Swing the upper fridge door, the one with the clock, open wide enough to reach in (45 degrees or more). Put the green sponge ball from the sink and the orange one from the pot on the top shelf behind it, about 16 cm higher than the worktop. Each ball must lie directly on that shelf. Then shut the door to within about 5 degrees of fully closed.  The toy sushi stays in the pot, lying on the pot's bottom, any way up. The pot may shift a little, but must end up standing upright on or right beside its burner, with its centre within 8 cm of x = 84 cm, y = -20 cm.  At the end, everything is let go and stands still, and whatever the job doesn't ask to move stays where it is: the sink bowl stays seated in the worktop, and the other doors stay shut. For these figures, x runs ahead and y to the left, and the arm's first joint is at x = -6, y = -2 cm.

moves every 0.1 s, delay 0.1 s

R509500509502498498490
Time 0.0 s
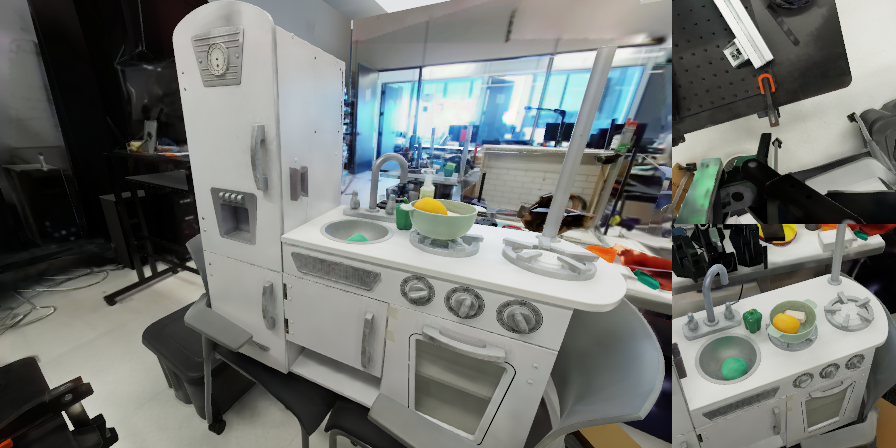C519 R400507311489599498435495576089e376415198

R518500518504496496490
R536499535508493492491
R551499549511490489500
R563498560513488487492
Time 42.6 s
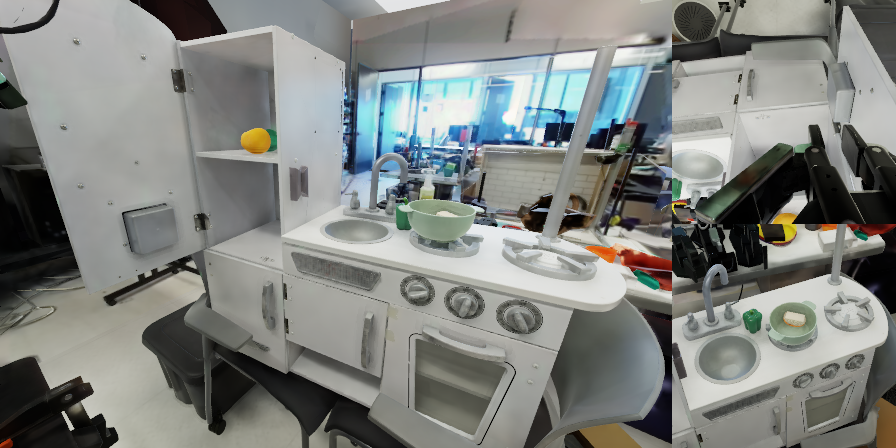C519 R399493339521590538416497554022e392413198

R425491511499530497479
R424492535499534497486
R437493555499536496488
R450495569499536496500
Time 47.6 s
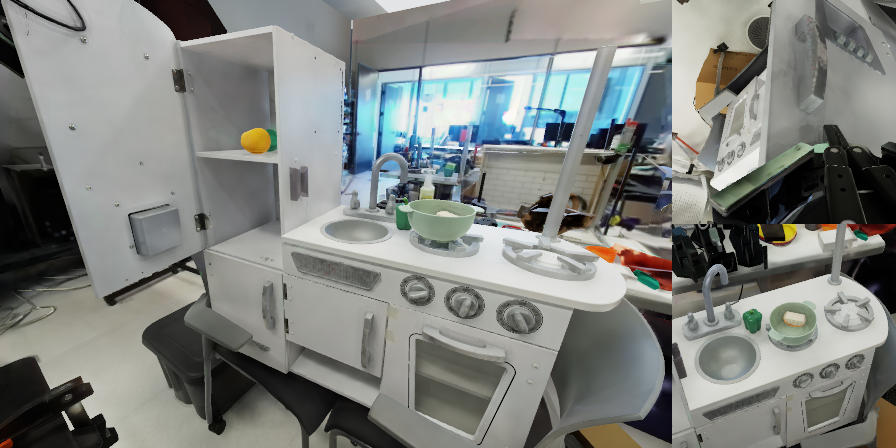C519 R397489367550585513475501597000e392414243

R559498474500479501500
R558499479500479501500
R557499488500478501500
R557500494500478502500
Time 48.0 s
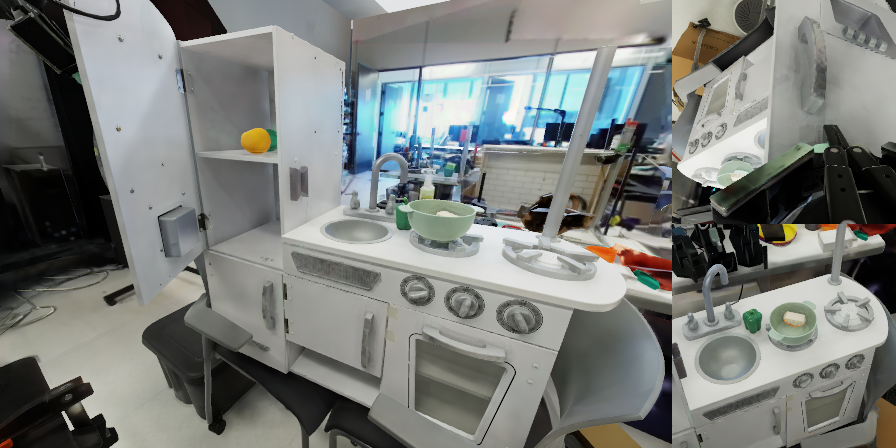C519 R416489361547585522456501590000e390411229

R555500503500478502500
R555500510500478502500
R553500518500478501500
R551500524500478501500
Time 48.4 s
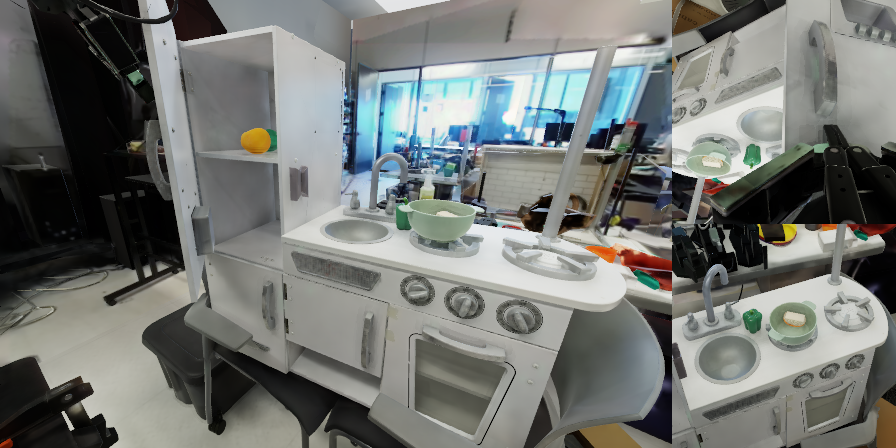C519 R435489360542585531439501579000e392410224

R547501532500478502500
R544503538500479502500
R540502543500481501500
R537502547500482501500
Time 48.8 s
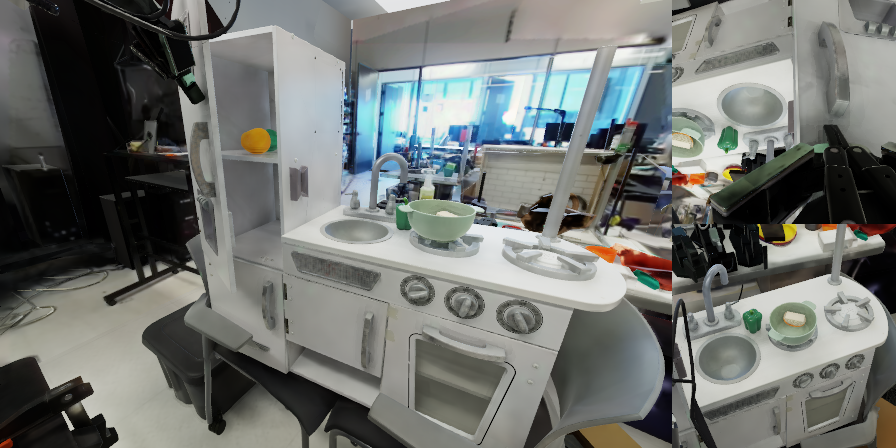C519 R450488365534586539424501565000e396410227

R532501547500484501500
R529501547500485501500
R525500545500487501500
R521500542501488501500
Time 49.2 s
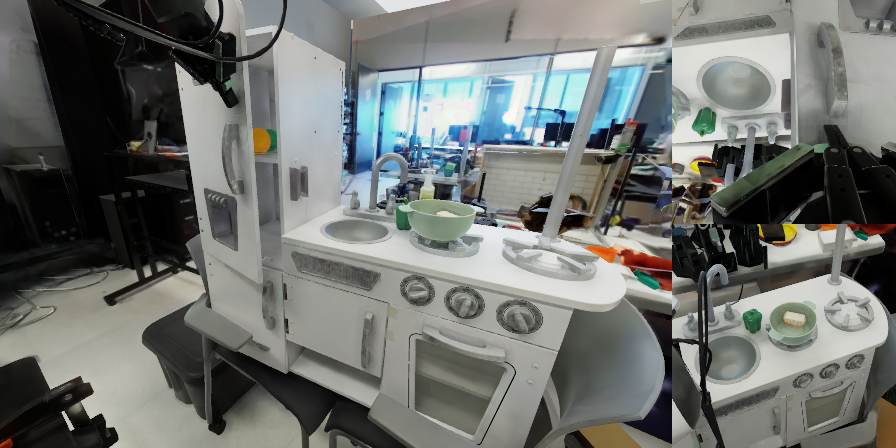C519 R459489373528586543416501554000e402412235

R517500538501489500500
R514501534501491500500
R511501530501493500500
R508500526501494501500
